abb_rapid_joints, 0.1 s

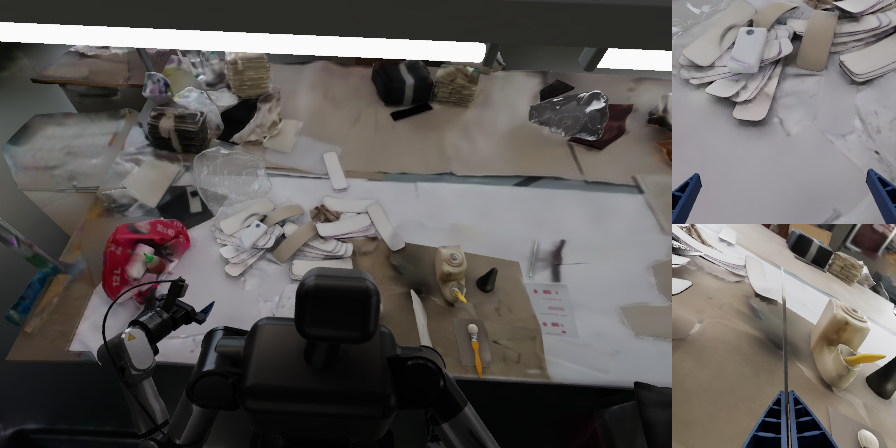R joints 57 -47 23 -103 141 55 48, 135 -330 146, 98 6 -21, 16 -86 48, 2. L joints 29 25 55 -124 -87 -78 -39, 248 416 259, 77 -30 -57, -37 -93 -1, 101. Camera -192 -34 1362, 56 2 -83, 6 -100 1
T_ROB_R: MoveAbsJ [56.5,-46.7,23.4,-103.5,141.4,55.3,47.8], vmax, fine, tool0;
T_ROB_R: g_MoveTo 1.9;
T_ROB_L: MoveAbsJ [29.4,25.1,55.1,-123.9,-86.6,-77.7,-39.0], vmax, fine, tool0;
T_ROB_L: g_MoveTo 101.0;

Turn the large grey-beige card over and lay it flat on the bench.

T_ROB_R: MoveAbsJ [52.6,-50.3,27.7,-105.4,133.5,56.9,69.6], vmax, fine, tool0;
T_ROB_R: g_MoveTo 0.0;
